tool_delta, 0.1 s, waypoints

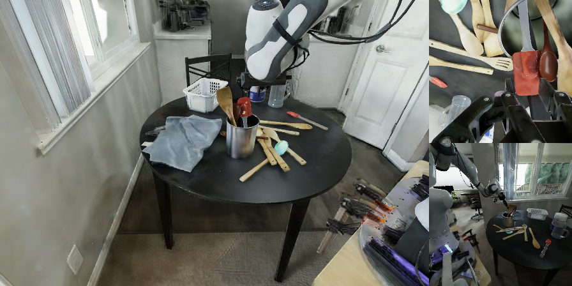R 153 334 835, 7 88 46, -100 7 1, 34. Camera 616, 1 56 83, 100 -1 0

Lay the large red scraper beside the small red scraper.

R491528495501496495501
